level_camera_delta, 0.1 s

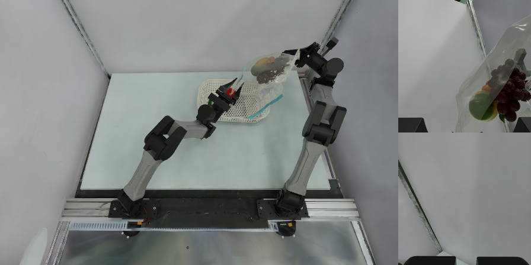R 350 650 758, -72 -25 65, 53 41 74, 0. L 144 699 644, 60 -56 58, 78 23 -58, 30. Camera 955, -3 87 50, 100 3 0

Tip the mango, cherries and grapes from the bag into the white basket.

R495501493500497497500 L494490504501495496470
